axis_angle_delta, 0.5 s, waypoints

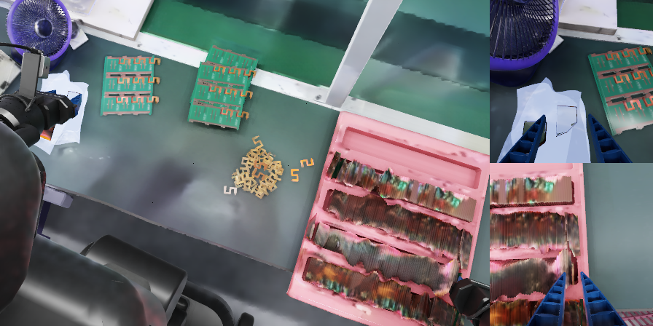R 285 -593 82, 41 4 -91, 10 -99 0, 20. L 310 309 44, 65 17 -74, 26 -97 0, 54. Camera 135 -205 871, 23 11 -97, 41 -91 0

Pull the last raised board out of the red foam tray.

right position: 0.0 0.0 -1.9; rotation: 0.02 -0.50 -0.87 0.6; gripper: 0.0
left position: 0.0 0.0 0.0; rotation: -0.22 -0.51 -0.83 0.1; gripper: 5.6
